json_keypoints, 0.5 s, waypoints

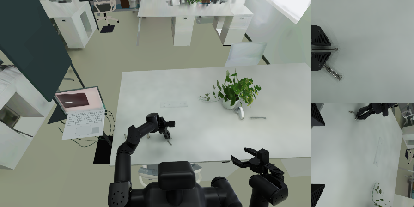R 272 -449 272, 75 31 -59, 39 -92 0, 108. L 531 -41 17, -6 -33 -94, -98 22 -1, 13. Camera -95 66 1234, 64 0 -77, -4 -100 -3
{"right": {"points": [182.1, -486.2, 341.9, 246.8, -389.7, 271.3, 296.7, -507.3, 271.8]}, "left": {"points": [538.3, -2.1, 130.5, 514.7, -37.6, 17.1, 546.6, -44.6, 17.4]}}

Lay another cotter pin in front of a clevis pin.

{"right": {"points": [182.1, -486.2, 341.9, 246.7, -389.7, 271.3, 296.7, -507.3, 271.8]}, "left": {"points": [537.0, -2.8, 128.4, 519.3, -40.3, 15.4, 538.9, -44.5, 15.5]}}
